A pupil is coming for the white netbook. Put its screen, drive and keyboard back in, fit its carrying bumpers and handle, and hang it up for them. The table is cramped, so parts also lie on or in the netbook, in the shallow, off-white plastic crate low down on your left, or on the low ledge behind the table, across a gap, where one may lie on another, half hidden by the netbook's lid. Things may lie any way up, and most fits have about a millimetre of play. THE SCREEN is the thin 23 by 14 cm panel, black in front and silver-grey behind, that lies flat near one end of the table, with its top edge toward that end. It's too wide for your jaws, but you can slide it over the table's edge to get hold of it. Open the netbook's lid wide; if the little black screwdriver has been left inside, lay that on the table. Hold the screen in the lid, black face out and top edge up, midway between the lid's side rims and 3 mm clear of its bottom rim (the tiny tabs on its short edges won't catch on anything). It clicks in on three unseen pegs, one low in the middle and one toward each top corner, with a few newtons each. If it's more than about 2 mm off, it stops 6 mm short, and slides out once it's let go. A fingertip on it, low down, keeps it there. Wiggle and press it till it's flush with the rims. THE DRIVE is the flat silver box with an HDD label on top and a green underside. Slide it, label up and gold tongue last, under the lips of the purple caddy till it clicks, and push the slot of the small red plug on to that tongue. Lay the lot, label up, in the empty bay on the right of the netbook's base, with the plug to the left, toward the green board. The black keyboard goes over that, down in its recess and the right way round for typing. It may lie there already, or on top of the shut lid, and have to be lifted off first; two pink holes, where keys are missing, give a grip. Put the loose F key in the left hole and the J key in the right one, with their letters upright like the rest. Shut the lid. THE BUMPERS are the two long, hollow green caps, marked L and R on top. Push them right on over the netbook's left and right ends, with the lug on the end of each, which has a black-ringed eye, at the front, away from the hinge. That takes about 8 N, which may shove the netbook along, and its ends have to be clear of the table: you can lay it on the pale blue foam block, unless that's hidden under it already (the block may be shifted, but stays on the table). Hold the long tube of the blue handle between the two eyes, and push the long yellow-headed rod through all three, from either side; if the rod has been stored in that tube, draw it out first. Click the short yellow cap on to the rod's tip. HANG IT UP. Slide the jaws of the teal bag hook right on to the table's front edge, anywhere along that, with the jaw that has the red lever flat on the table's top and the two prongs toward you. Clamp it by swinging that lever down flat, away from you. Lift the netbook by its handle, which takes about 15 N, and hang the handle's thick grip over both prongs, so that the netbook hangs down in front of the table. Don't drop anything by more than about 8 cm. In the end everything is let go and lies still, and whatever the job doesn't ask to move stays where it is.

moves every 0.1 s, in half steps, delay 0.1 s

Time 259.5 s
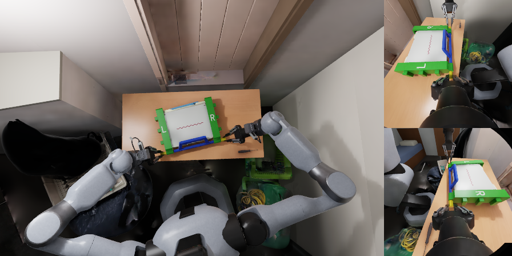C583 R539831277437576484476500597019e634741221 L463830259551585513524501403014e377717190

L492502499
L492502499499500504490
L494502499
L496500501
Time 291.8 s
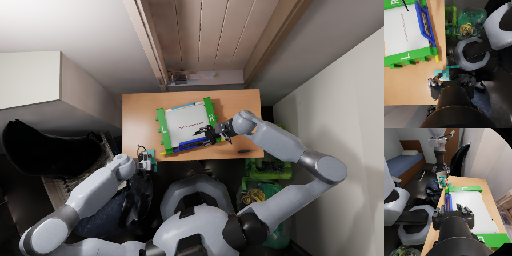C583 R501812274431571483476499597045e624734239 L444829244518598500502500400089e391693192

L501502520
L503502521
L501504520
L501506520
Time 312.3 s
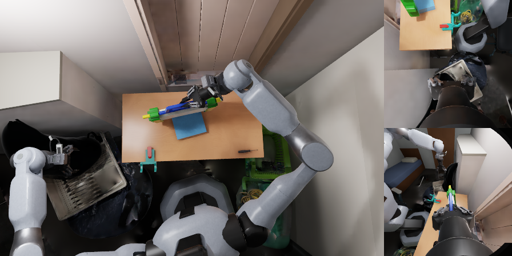C583 R485756302431570483476501597014e600707253 L365808250518598501503500400090e377702168

R447472430e495464483
R441474417
R440476413
R437476404502502500490
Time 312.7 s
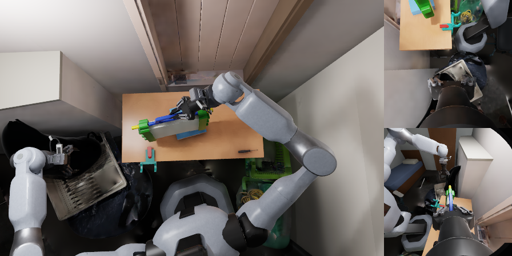C583 R475751289431570483477501597014e599702251 L365808250518598501503500400090e377702168

R436476400502504500490e490452474
R439484394502506500490e487444467
R443490397503510496490
R447498394501510496490
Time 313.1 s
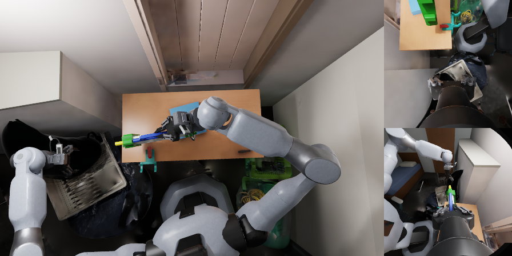C583 R460746268429570488484501599014e596693246 L365808250518598501503500400090e377702168

R446494389502508498490
R450496392502508500490e469432454
R453500395504510499490e462418437
R464510404504510499490
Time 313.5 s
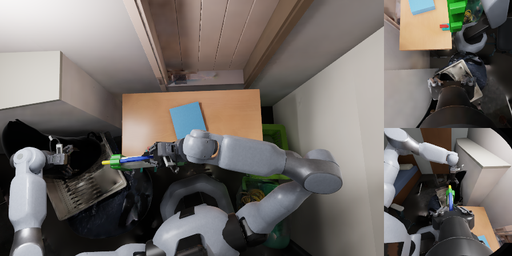C583 R450745248429570492491502600014e592685241 L365808250518598501503500400090e377702168

R472520404504506499490
R479534411e465446445
R486546418e462450447
R495572446
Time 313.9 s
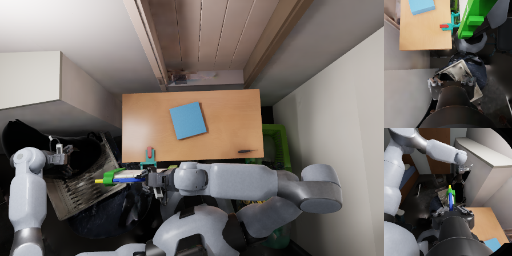C583 R444749228429570496495501600014e584673232 L365808250518598501503500400090e377702168

R499588461
R500604478
R500612490
R502620500
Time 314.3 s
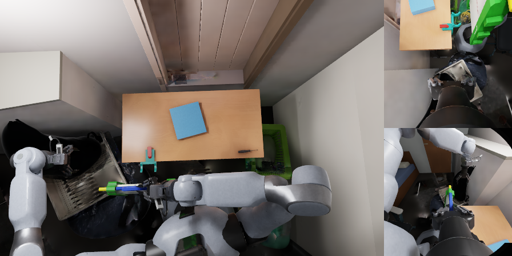C583 R443767220428570496495500600014e575670232 L365808250518598501503500400090e377702168

R502620502
R502620502
R502620500e424562586
R502614502e433578592
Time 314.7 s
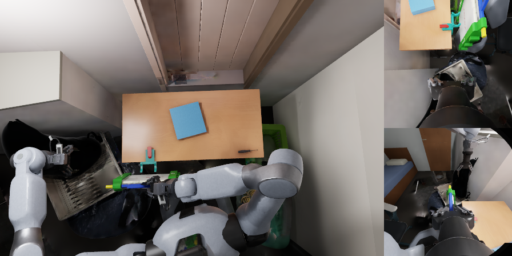C583 R442793221429570498495498600014e558677245 L365808250518598501503500400090e377702168

R500608500
R499590506
R498578514e473582562
R498560522e500582559
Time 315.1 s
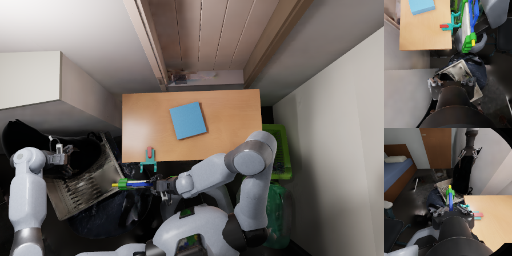C583 R442812222429571497494499600014e548690258 L365808250518598501503500400090e377702168

R498546526
R496526536
R495518540e530538524
R495508544e541538521
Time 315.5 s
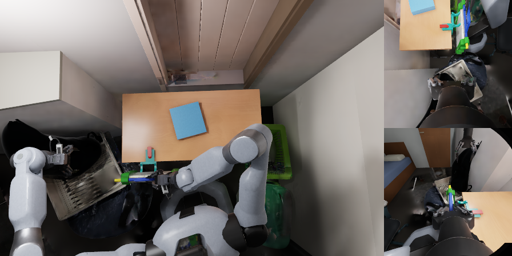C583 R442818229429571497495499600014e550699265 L365808250518598501503500400090e377702168

R495504544
R493498539
R497500540
R499502530e523516508
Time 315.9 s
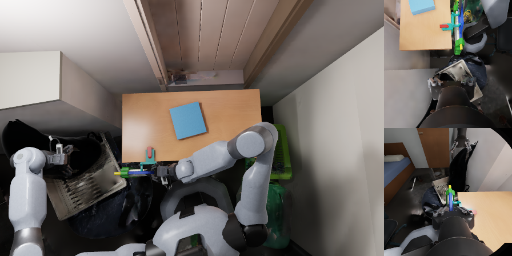C583 R441819235429571496495500600014e555703267 L365808250518598501503500400090e377702168

R498500524e523520508
R498498510
R497496506
hold
